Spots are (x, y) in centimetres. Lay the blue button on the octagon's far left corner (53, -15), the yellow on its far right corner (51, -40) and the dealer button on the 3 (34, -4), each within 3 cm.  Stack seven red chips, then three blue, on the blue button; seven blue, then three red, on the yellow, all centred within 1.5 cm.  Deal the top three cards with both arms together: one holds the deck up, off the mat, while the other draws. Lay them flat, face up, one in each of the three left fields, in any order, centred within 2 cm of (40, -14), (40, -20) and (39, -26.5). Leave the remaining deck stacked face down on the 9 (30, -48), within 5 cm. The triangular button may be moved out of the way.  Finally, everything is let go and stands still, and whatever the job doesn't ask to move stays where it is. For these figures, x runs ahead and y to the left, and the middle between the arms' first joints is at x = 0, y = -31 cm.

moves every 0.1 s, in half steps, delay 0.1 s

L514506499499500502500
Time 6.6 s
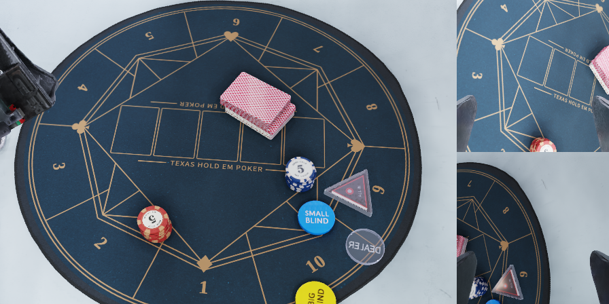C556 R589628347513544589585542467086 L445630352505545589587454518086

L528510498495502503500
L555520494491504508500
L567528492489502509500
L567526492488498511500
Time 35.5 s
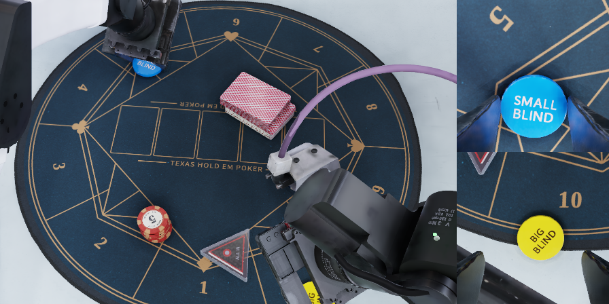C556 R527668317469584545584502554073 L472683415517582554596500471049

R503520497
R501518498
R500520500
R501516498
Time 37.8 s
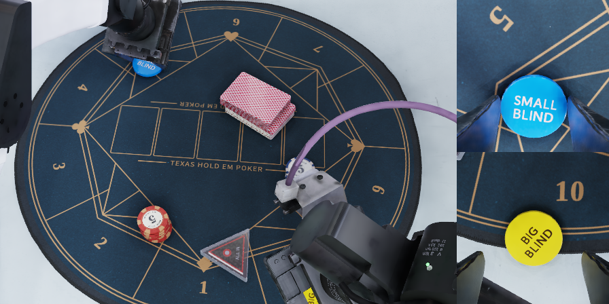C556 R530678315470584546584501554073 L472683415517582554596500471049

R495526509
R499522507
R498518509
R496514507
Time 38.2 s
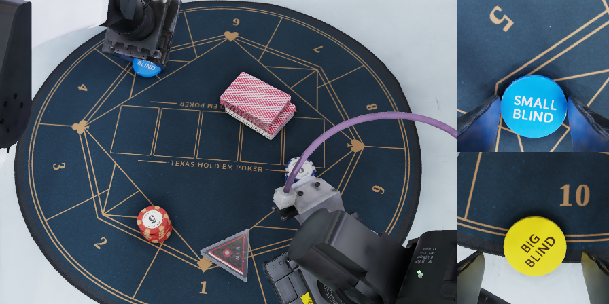C556 R529681315470583546584501554073 L472683415517582554596500471049

R496514507
R500514506
R500512506
R500510506
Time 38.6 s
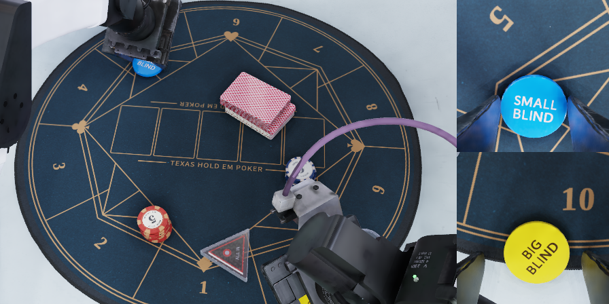C556 R529683316469583546584502554073 L472683415517582554596500471049

R500510506
R502508507
R503508505
R505508504
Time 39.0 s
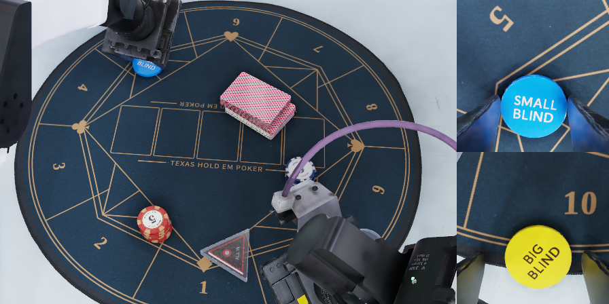C556 R528684316468582547584502553073 L472683415517582554596500471049

R506508502
R507508501
R507508501
R507508498
R507508498
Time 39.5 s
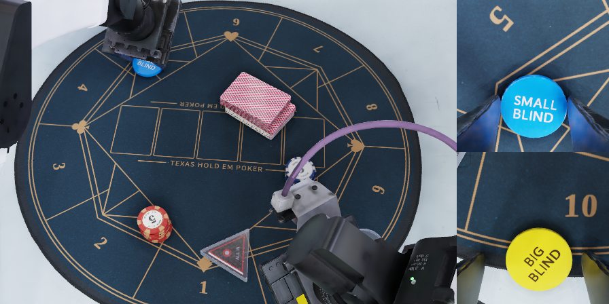C556 R528684316468582548585502553073 L472683415517582554596500471049

R507508498
R507508498
R508508497
R507508495
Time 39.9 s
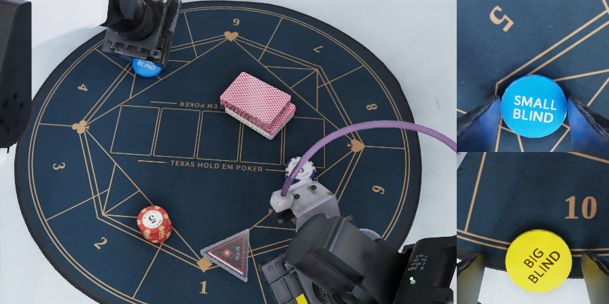C556 R528684317468582548584502554073 L472683415517582554596500471049

R507508495
R507508495
R507508495497500497460 L500500500500500500514
R507508495497500497460 L500500500500500500514
R504506493496500499460 L499500502500500500514
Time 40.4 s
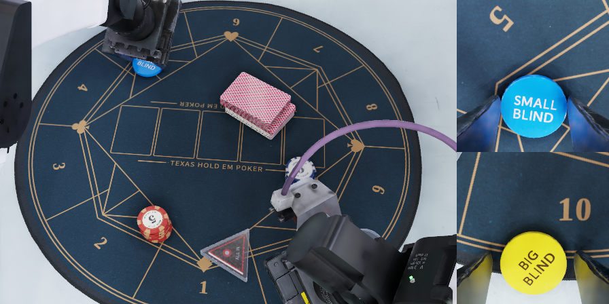C556 R528684317469581549584500554062 L472683415517582554596500471049

R502506489493498499460
R502506489494498500460
R503506490496500499460
R503506490
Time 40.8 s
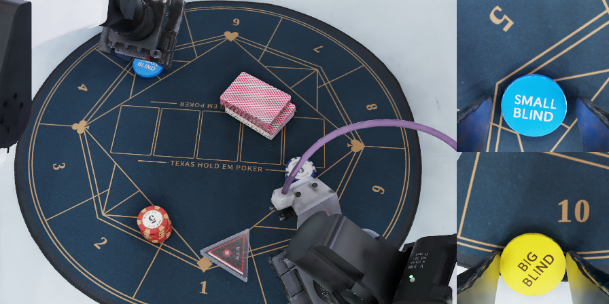C556 R528684318469581549585500553049 L472683415517582554596500471062

R501498490496500502490 L500488500
R498490493499500504490 L500474500
R493466496499500510490 L500440500
R489440498503500515490 L500404503
R488406505506502518490 L503372487504502498500
R477374517513502522490 L506356466506506500500
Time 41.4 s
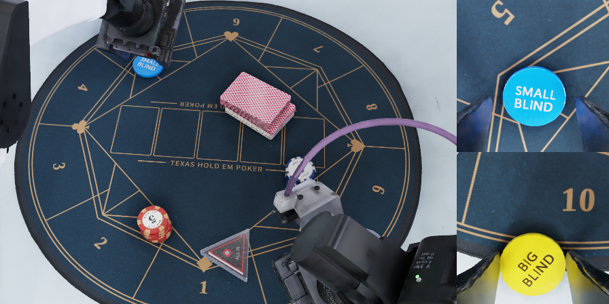C556 R529683315467583545584503555049 L472678414516583553596500471062

R472372545516504521490 L506394431503510500500
R471382567516506519490 L507440412500512500500
R482406582514506512490 L513492393495516503500
R486428565513502509490 L518516421493516502500
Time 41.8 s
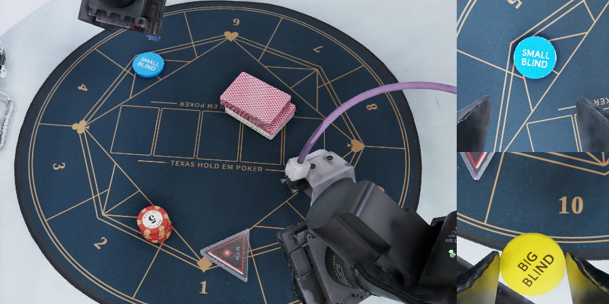C556 R528671319463580547585509552049 L470661406518581556595500470062

R483442575513500506490 L525512431497516500500
R484450589513498506490 L525500437504518498500
R483450612515500505490 L525494419504518498500
R481446599518500507490 L527486438505518497500
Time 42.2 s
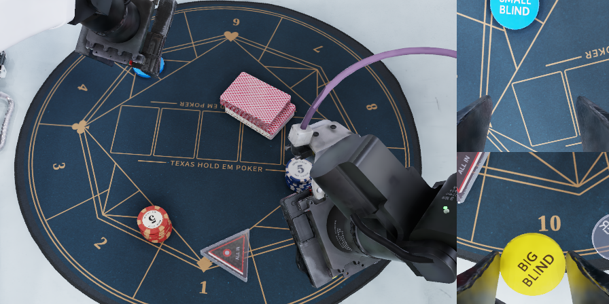C556 R530670327466582545587508549049 L471664392519584551594500465062

R473440598521496510490 L528482443507518495500
R471438607522496511490 L527492438507518495500
R473438627523498510490 L522504416503518497500
R476440614523500510490 L525502434501516498500
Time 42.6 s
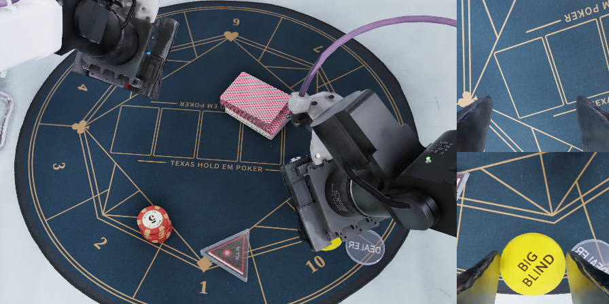C556 R531670337469584543588508547049 L472662381522583551591501459062

R476440611525498508490 L527496438503518497500
R476438614525498508490 L526498436503518497500
R477436631523500507490 L522508413501520498500
R483440612523500507490 L522504429501516498500
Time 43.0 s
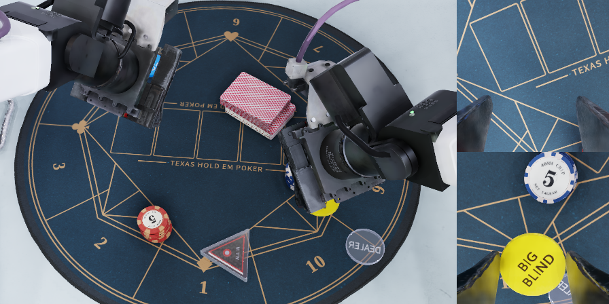C556 R531670349470585543589508546049 L473662370526582550589501454062

R487442610522500505490 L523498433501516498500
R488444609521500503490 L520500433501516498500
R487444626521500503490 L519510413498516499500
R493446607520500501490 L515510431497514500500
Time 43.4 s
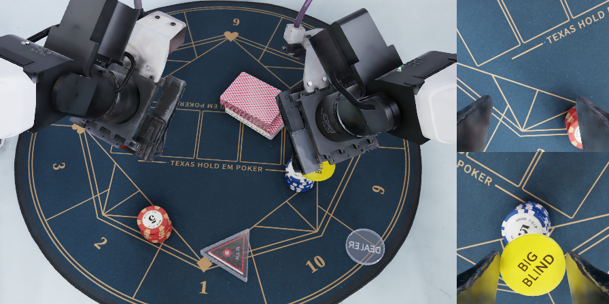C556 R531670361471584545590508544049 L475661358530581550585501447062

R496448602518500500490 L514512435497512500495
R496448602517500499490 L512520437496510502495
R495446620518502500490 L511534420495510503500
R499450602518502500490 L509526437496508502500
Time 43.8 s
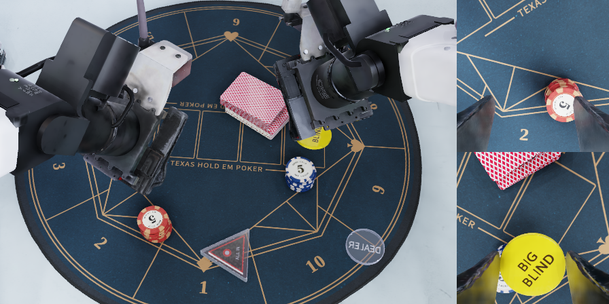C556 R531669373472585545590507542049 L477661348535581548581500441058

R503450598517502499490 L506532466
R502448599515500497490 L501542490
R498444619517500499490 L501556496
R501448601518502497490 L504548498
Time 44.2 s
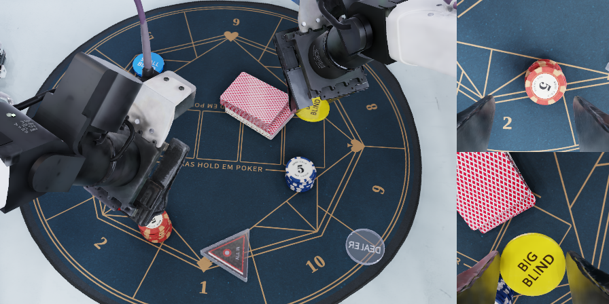C556 R532670385474585545591507540049 L477664341537581546579500438058

R506454595514502496490 L507536504
R507456593512502495490 L509526505
R506452616515502495490 L509526505
R507454590517502496490 L506526502
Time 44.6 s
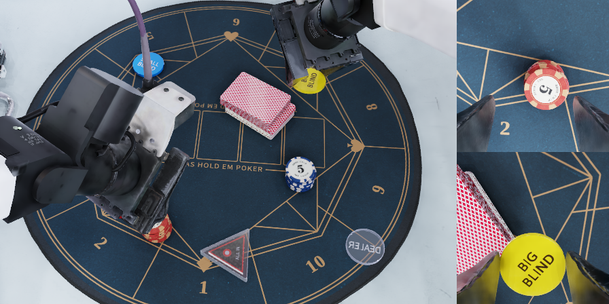C556 R532670398476586545592506538049 L477668341537580547579500439058

R512482569514502496490 L504526498
R509502550512500495490 L504522498
R503498552515500497490 L503520497
R498500551520498499490 L503520497
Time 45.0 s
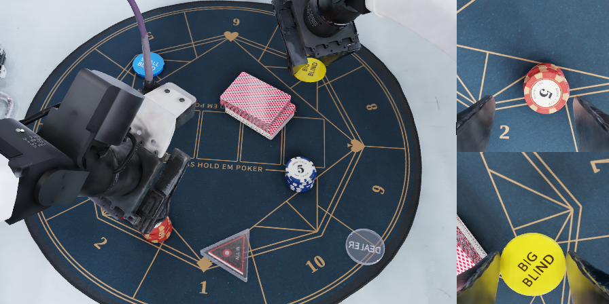C556 R533675404478587543593505537049 L478668342537580547579500439058

R500490550523500501490 L503520497
R498480551527500502490 L503518497
R496482547526500501490 L503512497
R498482543523498501490 L501504498
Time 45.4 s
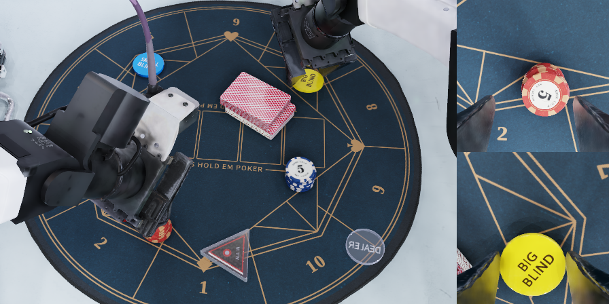C556 R533682405478588542593505537049 L478671341536582546579500439058

R496480544523498501490
R496478544523500501490
R498480543521500500490
R499484541521500500490
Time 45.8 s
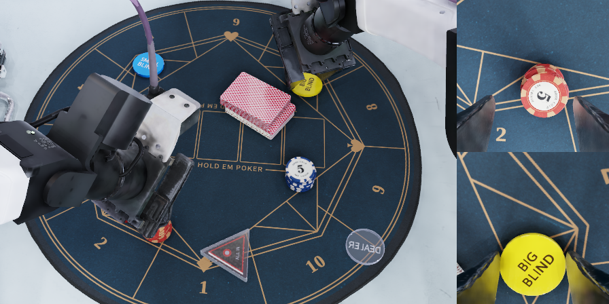C556 R533684405478587543593505537049 L478671341535582546579500439058

R500484537520500499490
R503486534517500499490
R504490530515500497490
R503490527514500496490
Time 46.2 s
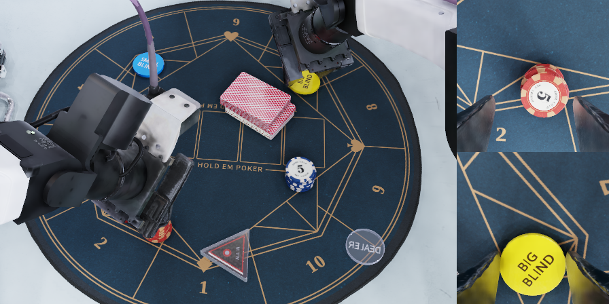C556 R533684407477586546593505537049 L478671341535582546579500439058

R505488525514500496490
R505488525513500498490
R505488525513500498490
R506490524511500496490
R505488525511500496490
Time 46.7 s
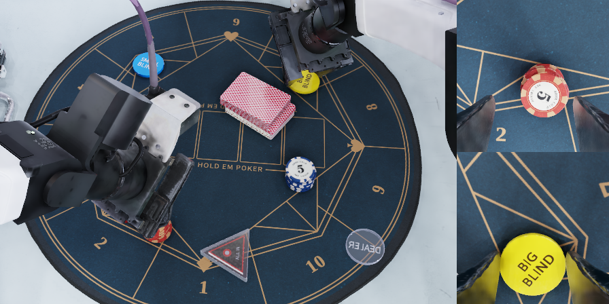C556 R532684407477585546593505537049 L478671341535582546579500439058

R505490522511500496490
R503490521510500498490
R504490517508502497490
R505490512507502498490
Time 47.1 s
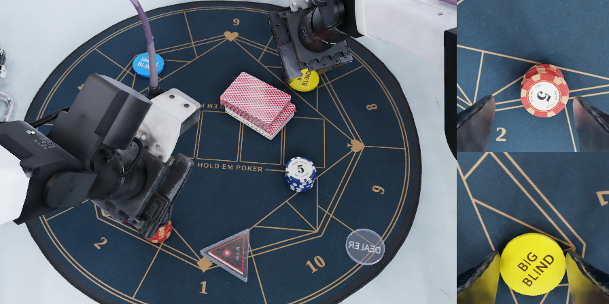C556 R532684409476584548592504538049 L478671341535582546579500439058

R503490508
R502490504
R500490503
R497490500
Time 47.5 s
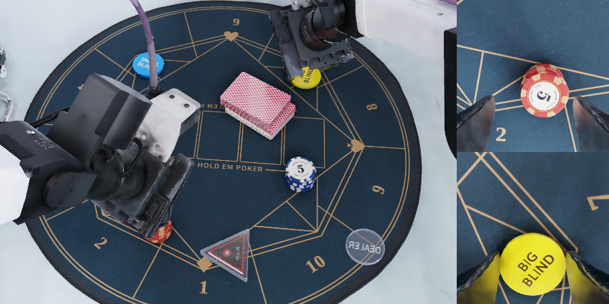C556 R533684410478584550593502538049 L478671341535582546579500439058

R497490500
R497490500
R497492500
R497492500
R497492500
R497492500
R497492500
R497492500
R497492500502500501514
R497492500502500501514
R497492500502500501513
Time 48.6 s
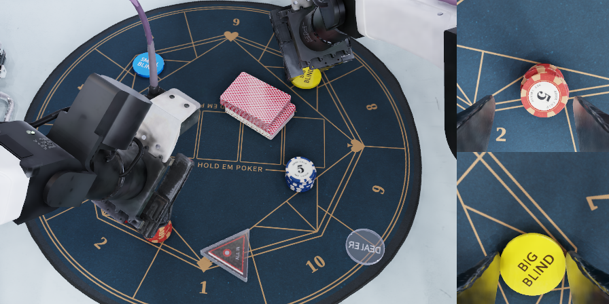C556 R533684410478584550593502537049 L478671341535582546579500439058

R500492500
R499492502
R499492502
R497492500
R500478500
R500466500
R500436500
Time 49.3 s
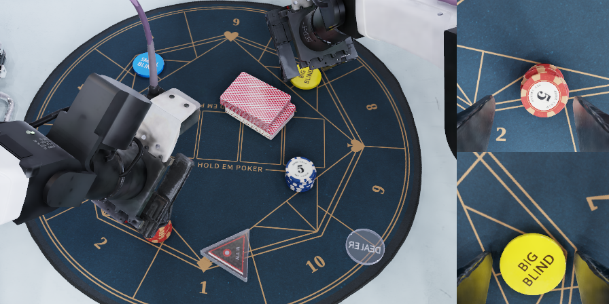C556 R533684410478583550593502537062 L478671341535582546579500439058

R500412500
R499406502
R496398489502498501500 L503502500
R496402468497496500500 L506502500
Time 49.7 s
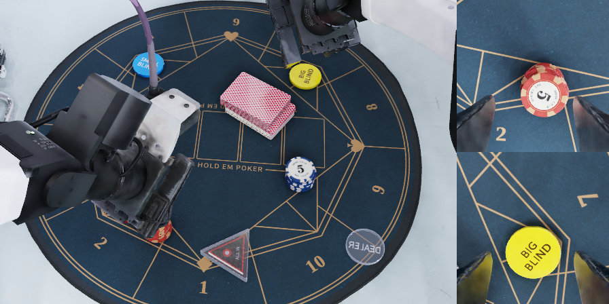C556 R533675411478583552593502538062 L478671341535582546579500439058

R498414459496494499500 L506504500
R493438441496492499500 L508508499
R486460422497488500500 L508514499499498502500
R480484401496484499500 L510520501
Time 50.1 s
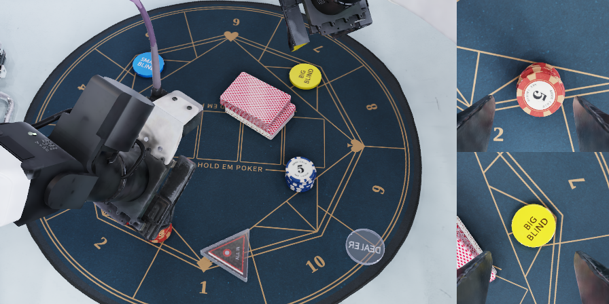C556 R534663406477583552593502538062 L479671340536582545578500438058

R476496421497486500500 L509518505
R472498434502484501500 L505524507
R473500437503484503500 L503528508
R475504418502484501500 L503534508
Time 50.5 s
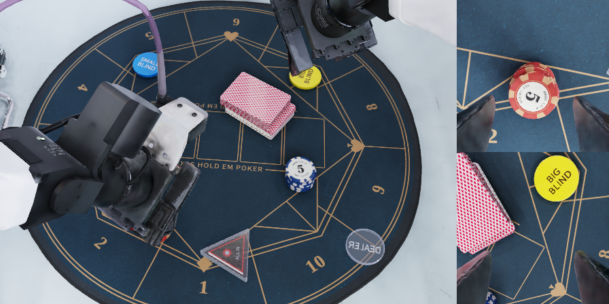C556 R533661394476584549591501542062 L480673339535583544578500438058

R474496435503486503500 L505528510
R470490437505484504500 L506520511
R471492438505484504500 L507512514
R474502420502484501500 L507514514
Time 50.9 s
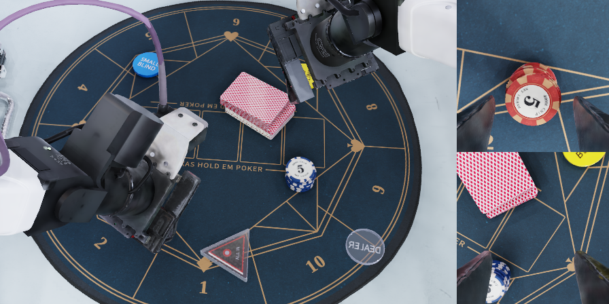C556 R531661380473584548588501548062 L480677339535583544578500438058

R475502434500486503500 L504514511
R475508437500486503495 L503516508
R477514444502488504495 L503514508
R480526441499488502500 L503514508
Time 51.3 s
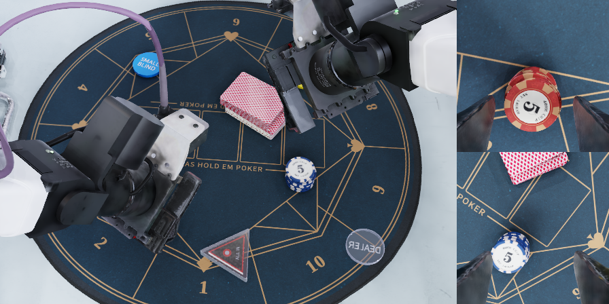C556 R530660369470583546585501553060 L480678339535582544578500438058

R479522448499490502500 L503512508
R480524475500492503500 L503512508
R484528491 L502510510
R487534500 L502510507
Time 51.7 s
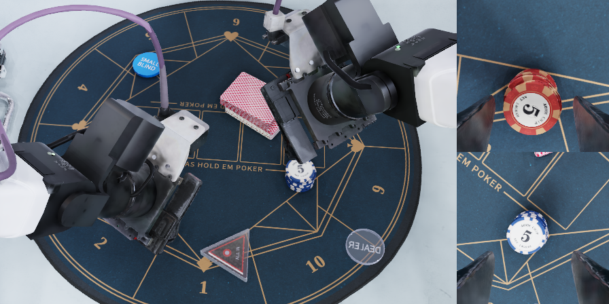C556 R528663361468583545582501557058 L480679340535582544578500438058

R487534500 L502510507
R487534500 L502510507
R487536500 L500510506
R489532498 L500506506
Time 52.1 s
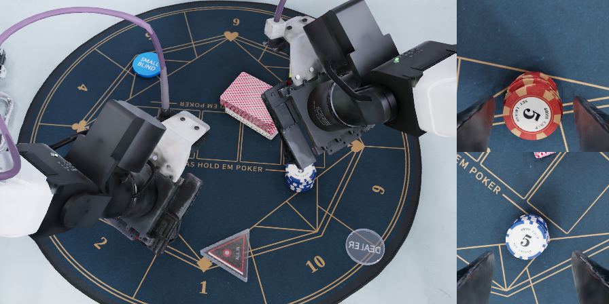C556 R528666362467582546582501557058 L480680340535582545579500438058

R489536498 L500504503
R490540497 L500504503
R490538497494498498500
R491538495493498496500
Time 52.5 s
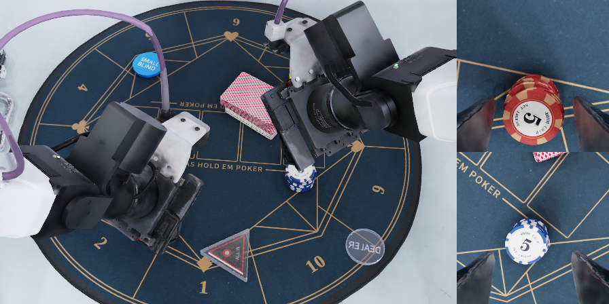C556 R528667362466581547582501557058 L480681340535582545579500439058

R491534495493498496500
R490534494493498496500
R490534494491498498500
R491534492491498498500
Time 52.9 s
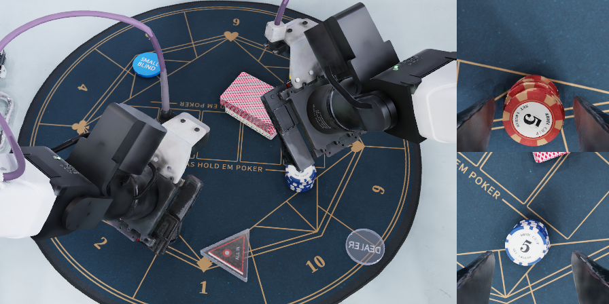C556 R528667362466581548582501557058 L480681340535582545579500439058

R492532493491498498500
R494518495
R497504497
R496496499
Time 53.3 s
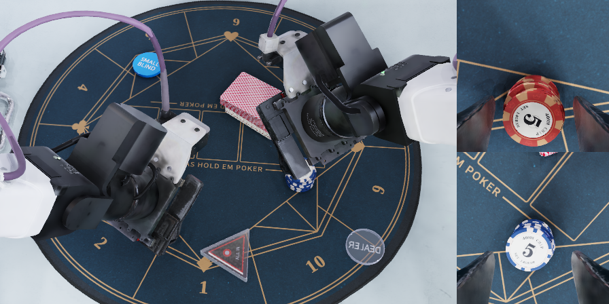C556 R527672361467583544581501558058 L480681340535582545579500439058

R497496500
R499496502
R499496502
hold
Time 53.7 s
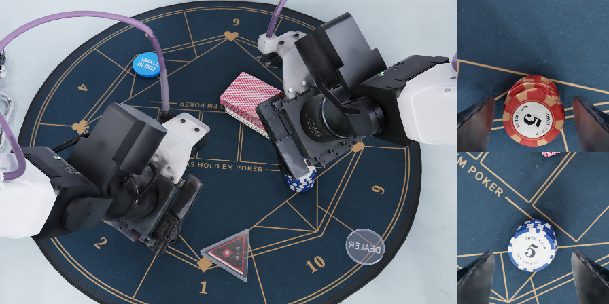C556 R527672361467583544581502558058 L480681340535582545579500439058

R499496502
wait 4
R499502502
R496508502501500498500
R496522502
R496534502
R500544500
R505542497
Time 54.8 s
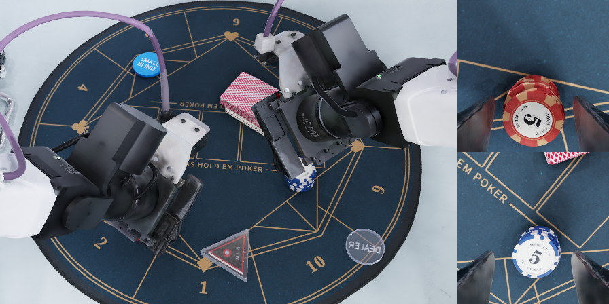C556 R525672362465582545581502559058 L480681340535582545579500439058

R505538497
R504530498
R503530500
R505532497
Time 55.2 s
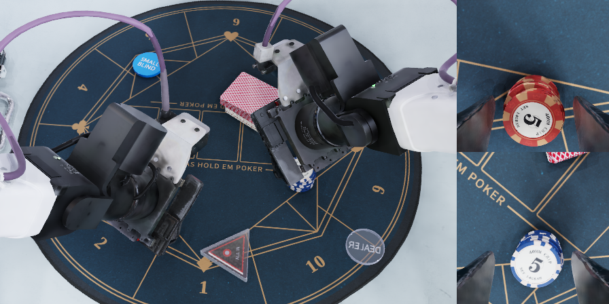C556 R525676362465582545581502559058 L480681340535582545579500439058

R507532495
R505530494
R505528494
R504526495
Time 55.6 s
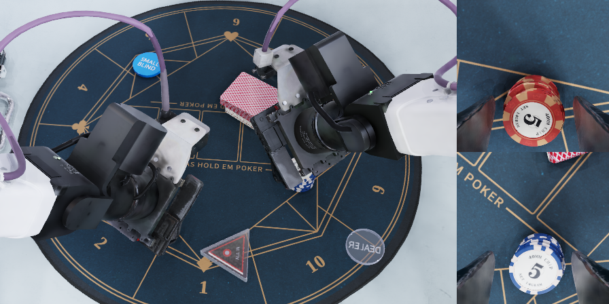C556 R525678362465582545581502559058 L480681340535582545579500439058

R507526495
R507522495
R508520494
R508520494
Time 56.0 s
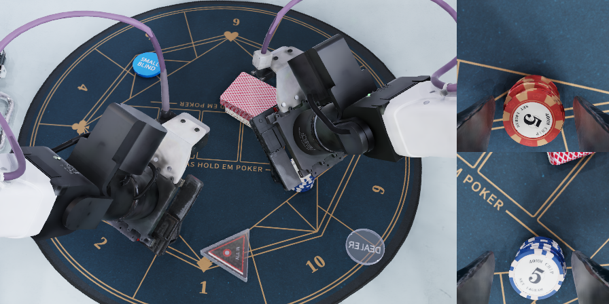C556 R525679362465582545581502559058 L480681340535582545579500439058

R508520494
R508520494
R508518494
R507510495
